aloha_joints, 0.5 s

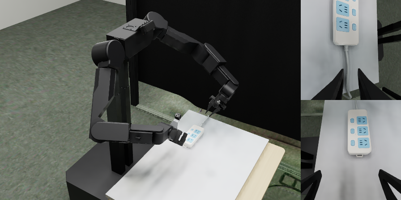R joints -22 38 40 -90 -39 56 42, 450 -118 97, 2 68 -74, 100 -5 -2, 98. L joints 53 -31 -75 53 80 -71 -67, 513 159 92, -40 -44 -80, -90 4 43, 23. Torso joints 60. Base. Camera 1012 -1289 1209, -43 70 -56, 85 52 0
[0.923, -0.538, -1.305, 0.934, 1.393, -1.244, -1.173, 0.23, -0.393, 0.663, 0.702, -1.574, -0.684, 0.980, 0.733, 0.98, 0.060, 0.000, 0.000, 0.000]

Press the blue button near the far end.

[0.930, -0.544, -1.310, 0.940, 1.397, -1.244, -1.175, 0.25, -0.399, 0.666, 0.702, -1.574, -0.684, 0.981, 0.733, 1.00, 0.060, 0.000, 0.000, -0.001]
